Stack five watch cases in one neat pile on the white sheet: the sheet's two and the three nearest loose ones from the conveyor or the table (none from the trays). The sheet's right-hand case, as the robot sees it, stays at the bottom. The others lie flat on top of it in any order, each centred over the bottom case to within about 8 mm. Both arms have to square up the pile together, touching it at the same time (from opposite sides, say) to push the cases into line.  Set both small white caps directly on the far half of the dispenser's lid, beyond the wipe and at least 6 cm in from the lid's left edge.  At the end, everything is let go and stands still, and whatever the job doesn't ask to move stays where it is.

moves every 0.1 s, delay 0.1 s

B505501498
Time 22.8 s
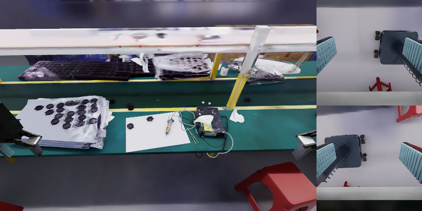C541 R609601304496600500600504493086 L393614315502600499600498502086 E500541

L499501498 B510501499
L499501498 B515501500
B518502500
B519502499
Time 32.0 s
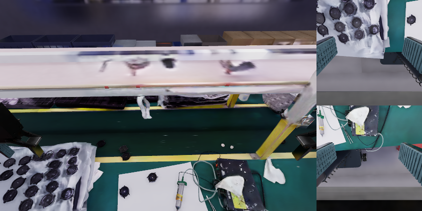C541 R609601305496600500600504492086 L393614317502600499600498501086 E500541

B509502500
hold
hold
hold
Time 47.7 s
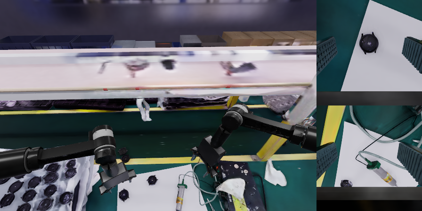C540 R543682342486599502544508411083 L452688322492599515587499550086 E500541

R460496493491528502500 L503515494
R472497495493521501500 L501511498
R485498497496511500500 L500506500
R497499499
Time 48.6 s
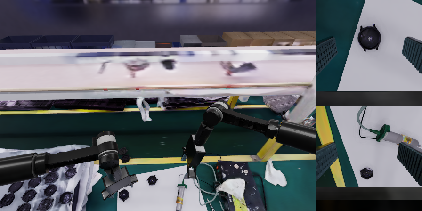C540 R528681339483598495505496400083 L453695320493599512586500550084 E500541

L499519501501499500486
L499519500
L499516500500500500505
L500512500
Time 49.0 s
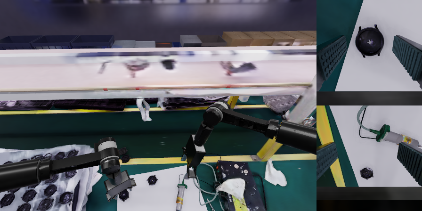C540 R528681339483598495505496400083 L453703320493599513586499551065 E500541

L500509500
L500506500
L500504500
L501503500
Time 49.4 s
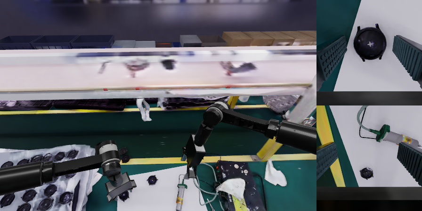C540 R528681339483598495505496400083 L453706321493599513586499551065 E500541

hold
hold
hold
hold
L500500500500500500464
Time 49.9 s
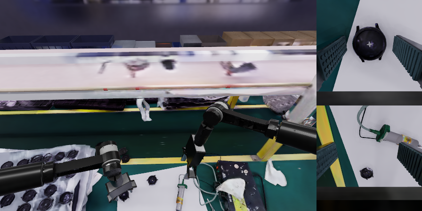C540 R528681339483598495505496400083 L453707321493599513586499551065 E500541

L500500500500500500464
L500500500500500500473
L500500500500500500487
L499500500500500500487
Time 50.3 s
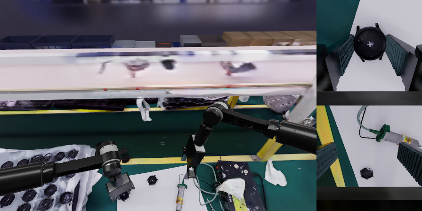C540 R528681339483598495505496400083 L453707321493599513586499551043 E500541

L500499500500500500487
L503490501
L506481502
L524480508500507499490
L540483514499514499490
L549486517499522500490
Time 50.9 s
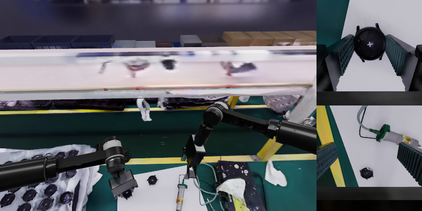C540 R528681339483598495505496400083 L460701322494599512590499544043 E500541

L554489518500528500490
L546493515500528499490
L538495511500528499490
L526500508501522500490
